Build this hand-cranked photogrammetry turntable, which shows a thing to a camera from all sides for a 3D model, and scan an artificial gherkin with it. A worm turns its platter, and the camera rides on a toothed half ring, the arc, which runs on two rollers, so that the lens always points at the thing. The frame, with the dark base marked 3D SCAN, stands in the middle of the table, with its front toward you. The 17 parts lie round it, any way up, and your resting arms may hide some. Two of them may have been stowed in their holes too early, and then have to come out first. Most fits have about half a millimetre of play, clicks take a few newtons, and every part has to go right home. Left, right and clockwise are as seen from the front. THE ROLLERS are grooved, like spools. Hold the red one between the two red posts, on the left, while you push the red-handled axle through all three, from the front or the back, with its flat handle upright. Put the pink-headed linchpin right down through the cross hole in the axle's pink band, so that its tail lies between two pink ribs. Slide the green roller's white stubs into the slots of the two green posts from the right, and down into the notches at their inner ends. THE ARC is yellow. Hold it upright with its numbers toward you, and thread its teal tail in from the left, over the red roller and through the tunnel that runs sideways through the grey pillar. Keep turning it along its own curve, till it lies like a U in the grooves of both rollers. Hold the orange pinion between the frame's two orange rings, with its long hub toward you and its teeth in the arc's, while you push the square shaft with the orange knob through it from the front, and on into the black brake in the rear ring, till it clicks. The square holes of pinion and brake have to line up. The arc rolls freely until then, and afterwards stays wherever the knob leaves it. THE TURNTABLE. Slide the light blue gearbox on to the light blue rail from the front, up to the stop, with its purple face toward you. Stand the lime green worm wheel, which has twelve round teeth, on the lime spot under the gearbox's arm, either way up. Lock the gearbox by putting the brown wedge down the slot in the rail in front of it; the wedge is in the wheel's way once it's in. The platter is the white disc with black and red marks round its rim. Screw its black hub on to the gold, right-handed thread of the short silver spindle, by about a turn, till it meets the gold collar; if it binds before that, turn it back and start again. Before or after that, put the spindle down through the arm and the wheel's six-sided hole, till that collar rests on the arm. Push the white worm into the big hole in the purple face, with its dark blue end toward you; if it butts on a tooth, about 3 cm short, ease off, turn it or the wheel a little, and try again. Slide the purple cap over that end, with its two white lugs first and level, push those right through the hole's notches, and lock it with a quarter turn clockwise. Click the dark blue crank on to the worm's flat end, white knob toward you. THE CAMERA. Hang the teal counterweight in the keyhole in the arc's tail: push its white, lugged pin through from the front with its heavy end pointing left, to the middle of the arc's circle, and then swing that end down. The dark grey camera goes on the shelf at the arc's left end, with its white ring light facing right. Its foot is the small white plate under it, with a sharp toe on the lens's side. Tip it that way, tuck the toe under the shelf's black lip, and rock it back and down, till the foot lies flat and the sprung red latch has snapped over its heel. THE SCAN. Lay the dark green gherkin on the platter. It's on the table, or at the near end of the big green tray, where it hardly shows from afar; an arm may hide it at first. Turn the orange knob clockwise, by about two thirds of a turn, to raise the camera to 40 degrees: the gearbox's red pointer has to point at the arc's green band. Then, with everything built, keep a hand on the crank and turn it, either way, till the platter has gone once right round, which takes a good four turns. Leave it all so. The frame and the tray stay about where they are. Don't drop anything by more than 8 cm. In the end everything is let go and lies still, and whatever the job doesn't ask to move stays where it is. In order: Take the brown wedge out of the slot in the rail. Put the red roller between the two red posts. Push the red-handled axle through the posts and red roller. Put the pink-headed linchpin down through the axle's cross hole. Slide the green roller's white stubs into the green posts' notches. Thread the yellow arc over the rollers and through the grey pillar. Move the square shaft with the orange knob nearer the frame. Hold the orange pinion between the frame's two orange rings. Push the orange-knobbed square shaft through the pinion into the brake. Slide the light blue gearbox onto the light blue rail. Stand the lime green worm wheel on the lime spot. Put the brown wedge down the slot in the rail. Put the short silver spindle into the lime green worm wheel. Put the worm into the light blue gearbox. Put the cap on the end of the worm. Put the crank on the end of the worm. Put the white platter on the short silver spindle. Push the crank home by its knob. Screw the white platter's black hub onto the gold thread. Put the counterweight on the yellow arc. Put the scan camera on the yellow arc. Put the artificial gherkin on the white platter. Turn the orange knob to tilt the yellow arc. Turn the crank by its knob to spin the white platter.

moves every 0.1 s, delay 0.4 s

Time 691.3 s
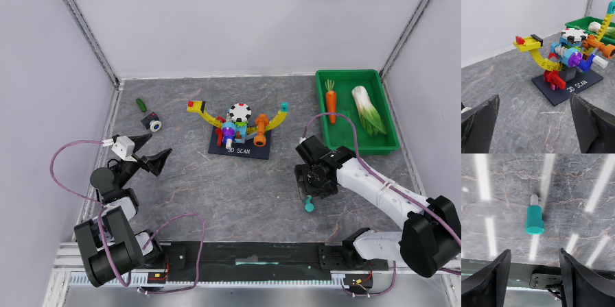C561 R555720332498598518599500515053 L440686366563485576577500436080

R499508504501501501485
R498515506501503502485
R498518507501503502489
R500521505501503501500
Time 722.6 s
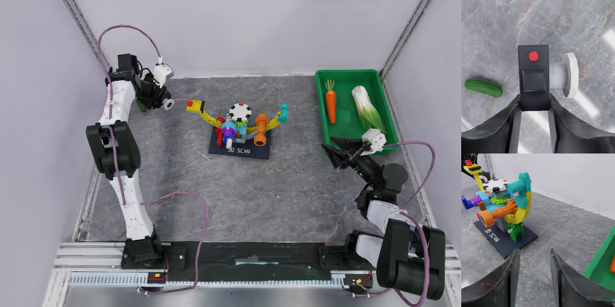C561 R564686363437485576577500564033 L427710426530580551572516432028

L514414520525490503490
L509426515521493502490
L514416516525491501490
L508427511521493500490
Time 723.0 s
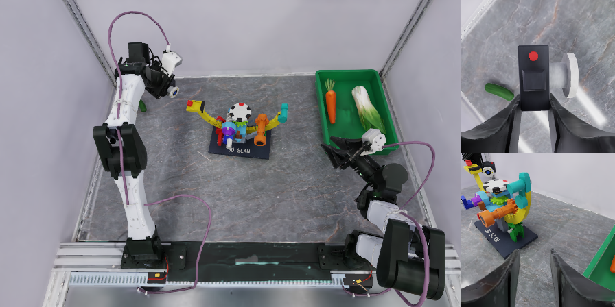C561 R564686363437485576577500564033 L433699431522576561575526440028

L513415511525491499490
L508422509523493499490
L515409508527491497490
L509419505523493497490
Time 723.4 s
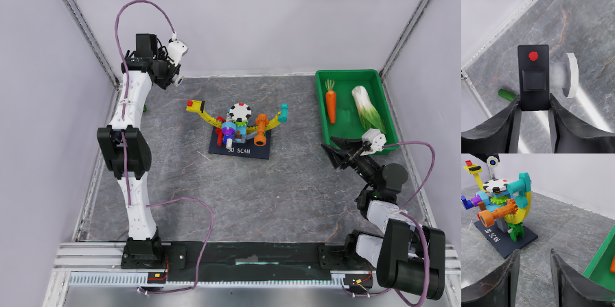C561 R564686363437485576577500564033 L438690434517571569578533446028

L503428504521494497490
L509418503523493496490
L505427502521493497490
L515413499525491495490
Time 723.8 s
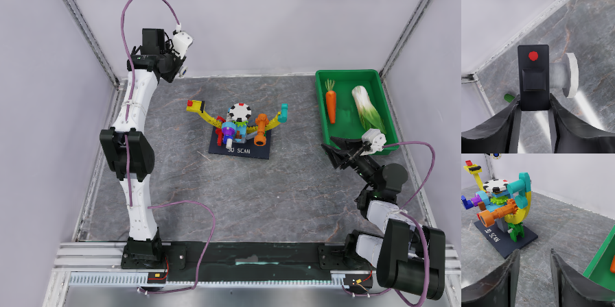C561 R564686363437485576577500564033 L444681436514563576580538453028

L513423497522493495490
L518411494525492493490
L509417495523492494490
L501425496521493495490
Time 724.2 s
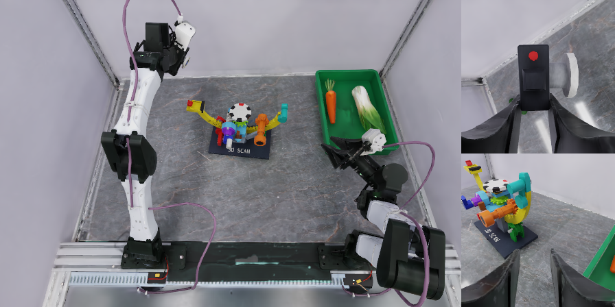C561 R564686363437485576577500564033 L448673437512557581582540460028

L507418489523491492490
L504427489520492492490
L516414483524490489490
L511421486522492491490
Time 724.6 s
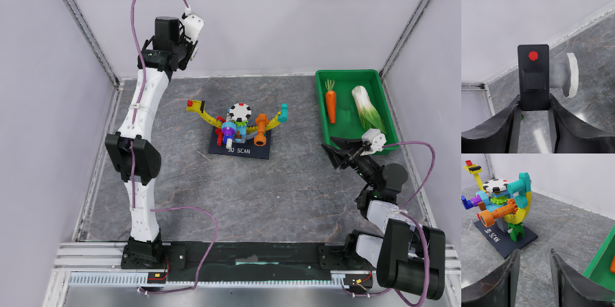C561 R564686363437485576577500564033 L455665437511549586585541466028

L503428489520493492490
L503430483519491491490
L508431476518489489490
L514428469518487486490
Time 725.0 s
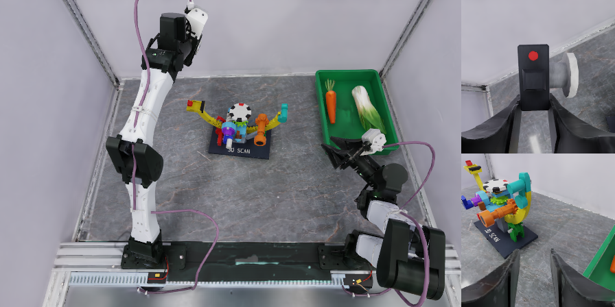C561 R564686363437485576577500564033 L461658434509543590588539473028

L513433472517490488490
L509450469512489490490
L502467467506487492490
L500480463502485493490
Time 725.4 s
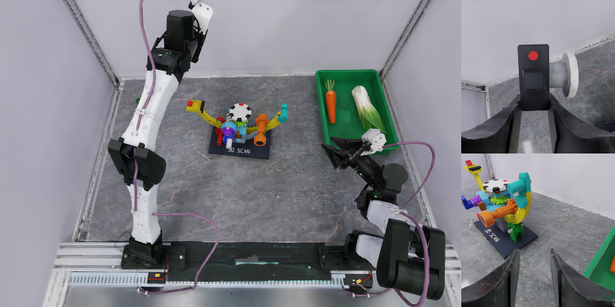C561 R564686363437485576577500564033 L466651431505538592591536480028

L497494460497486497490
L497504460494488501490
L490509463492488503490
L484511465491488505490
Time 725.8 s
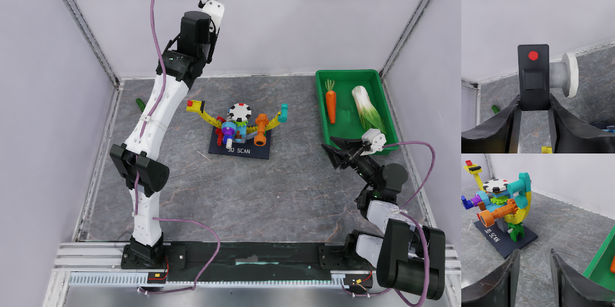C561 R564686363437485576577500564033 L473648424501536593594531487028

L481513465491489507490
L481509467492490507490
L479509465492491509490
L478507465492492510490
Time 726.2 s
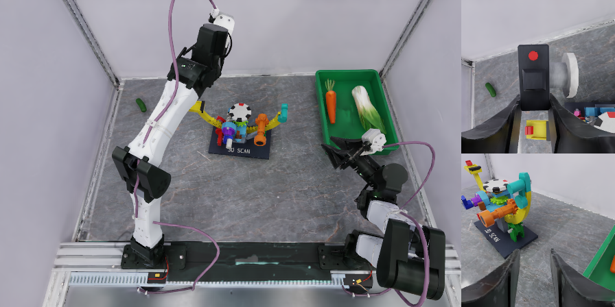C561 R564686363437485576577500564033 L477657414494548588593534488028

L478503469493492509490
L477502470493493510490
L477499472495493510490
L477501473495494510490
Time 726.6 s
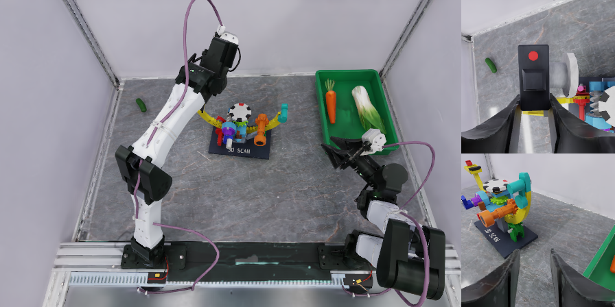C561 R564686363437485576577500564033 L475668406484559579590541487028

L480495478497495508490
L481488486502495504490
L481483493505495502490
L482484496506495501490
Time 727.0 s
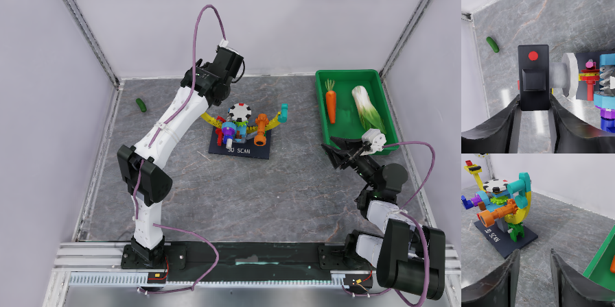C561 R564686363437485576577500564033 L472676398476567570586548483028

L485484498508495500490
L487484500509496499490
L488483501509496499490
L488484501509496499490
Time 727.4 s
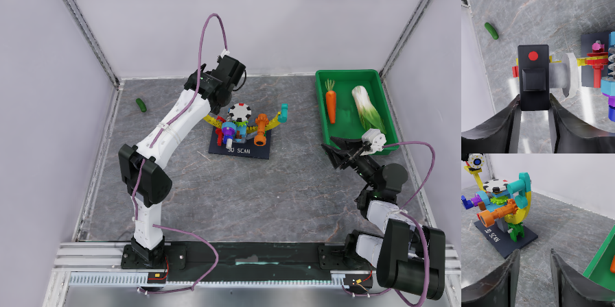C561 R564686363437485576577500564033 L470679395473570566584551481028

L488487501508496500490
L488489501507496500490
L488490501506496501490
L487487500506496501490
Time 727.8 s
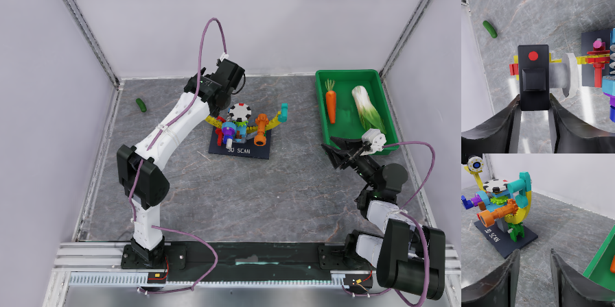C561 R564686363437485576577500564033 L470681395473569567584551482028

L487486499506496501490
L487486499505496501490
L487486500505496501490
L487486500505496502490
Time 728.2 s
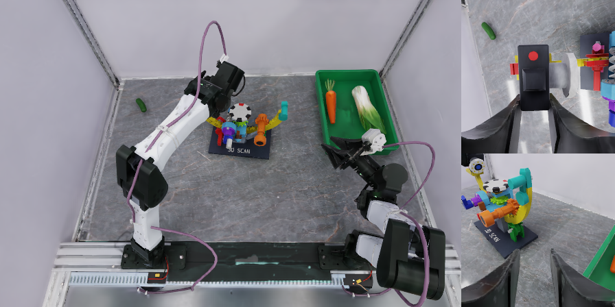C561 R564686363437485576577500564033 L470682395474568568585550483028

L487486500505496502490
L487486500504497502490
L489487500504497501490
L493489501503498500490
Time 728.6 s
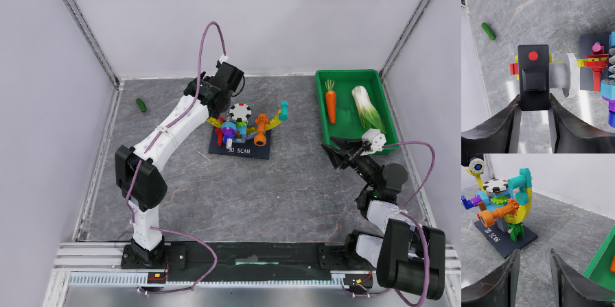C561 R564686363437485576577500564033 L470682395474568569585550483028

L496493500
L500497500
hold
hold
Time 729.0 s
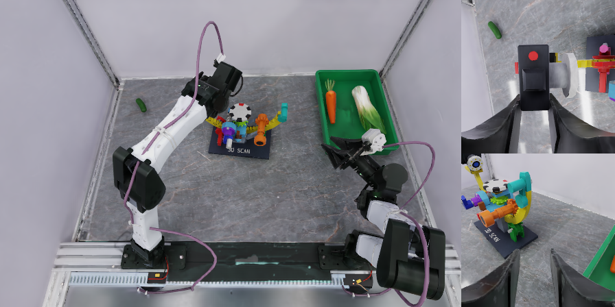C561 R564686363437485576577500564033 L467680395471565570584552487028

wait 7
L501501502
L501501504500502499490
L501502504
L502504505
L502505505
L503506505
L502507504
L502507503
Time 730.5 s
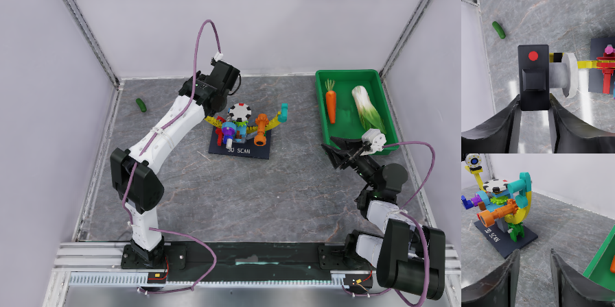C561 R564686363437485576577500564033 L466679395470565570584552488028

L502507502
L502506502
L502506502
L501505502
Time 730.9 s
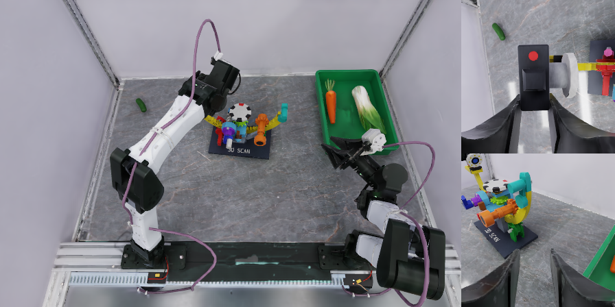C561 R564686363437485576577500564033 L467679396471564571585552488028

L501503502
hold
hold
hold
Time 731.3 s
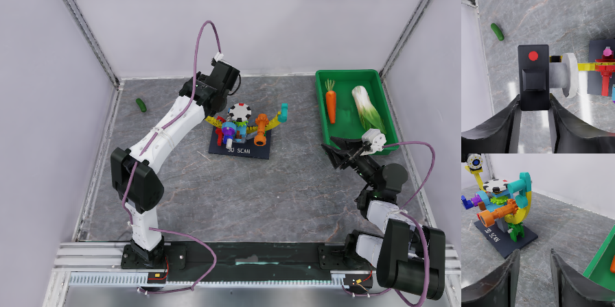C561 R564686363437485576577500564033 L467681396471565571585552487028

hold
hold
L499501499
L499503499
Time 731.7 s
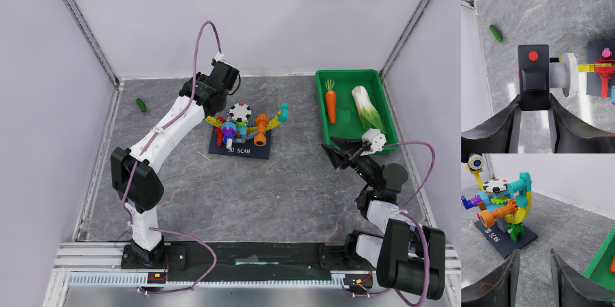C561 R564686363437485576577500564033 L467681396472565571585551487028

L499504499
L499503500
L500501500
L500500500
L501500500500500497490
L501501500500500496490
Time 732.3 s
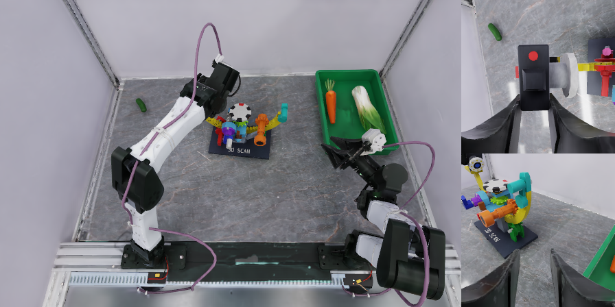C561 R564686363437485576577500564033 L467683396472565570584552486028

L502501500499500493490
L502501499499500491490
L502501499499500489490
L503501499499499488490
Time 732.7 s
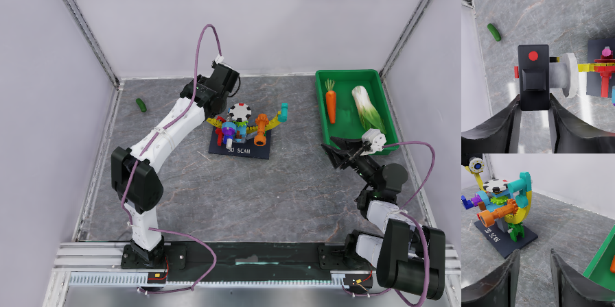C561 R564686363437485576577500564033 L467683396472565570585551486028

L504501499499499490490
L504501499499499493490
L504502498499499495490
L503501498500499496490
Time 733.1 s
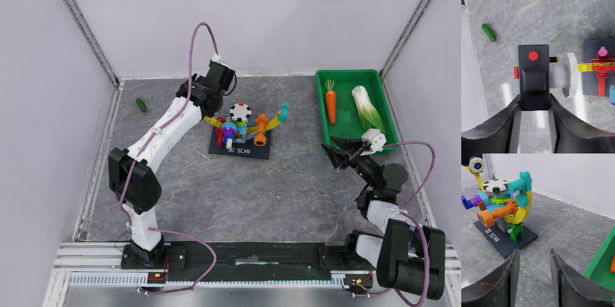C561 R564686363437485576577500564033 L467683396477568570588545485028

L503500498500499497490
L502500498
L502500499
L502500499
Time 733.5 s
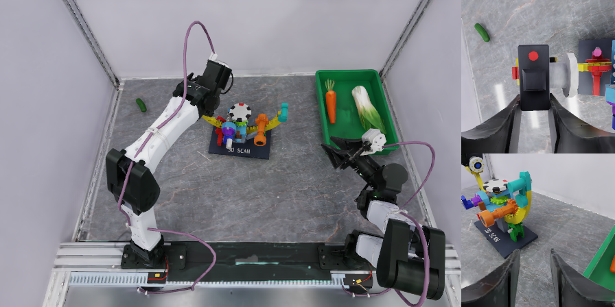C561 R564686363437485576577500564033 L467683397480569569590542485028

L502500499
L502500499
hold
hold
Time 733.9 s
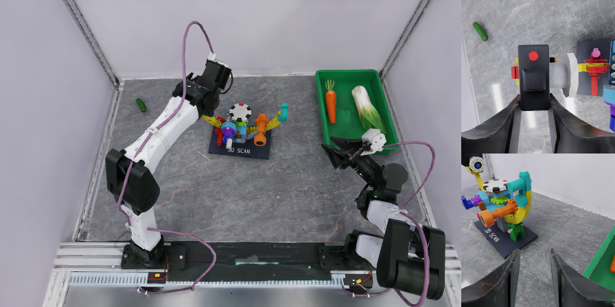C561 R564686363437485576577500564033 L467683396480569569590540486028

L501500499500501497490
L501501500500501494490
L500502500499501492490
L500502502500501490490
L501503503499501489490
L501503503499501488490
